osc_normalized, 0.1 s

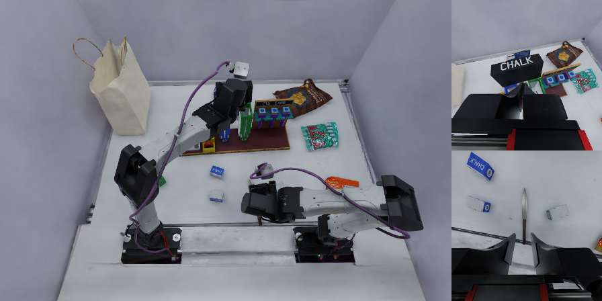R 108 -79 95, 61 15 -78, 20 -98 -2, 35. L 431 1 283, 92 -20 -34, -21 -98 0, 0. Camera -171 40 954, 49 0 -87, -1 -100 0

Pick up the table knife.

[-0.018, 0.009, -0.031, 0.000, -0.010, 0.011, 0.15, 0.000, 0.001, 0.003, 0.000, 0.000, 0.000, 1.00]
